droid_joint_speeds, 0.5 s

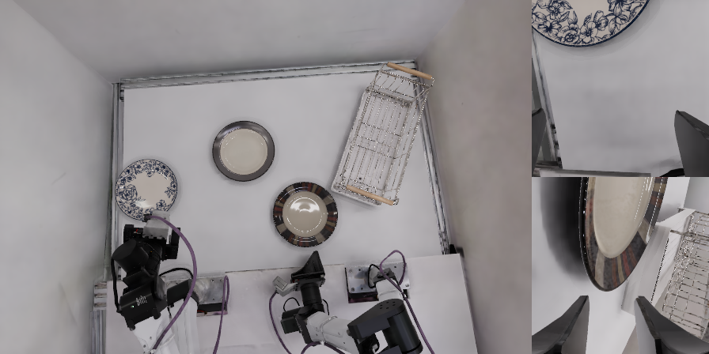R joints 106 110 46 -49 62 27, 87 -94 65, 89 7 -45, 45 1 89, 31. L joints 19 39 40 -48 4 33, 190 385 181, 64 17 -75, -13 -94 -32, 86. Camera 194 55 1031, 17 -1 -98, -7 -100 0

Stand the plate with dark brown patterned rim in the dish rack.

[-0.20, 0.08, -0.15, 0.60, 0.06, -0.42, 0.65, 0.00, 0.00, 0.00, 0.00, 0.00, 0.00, 0.00]
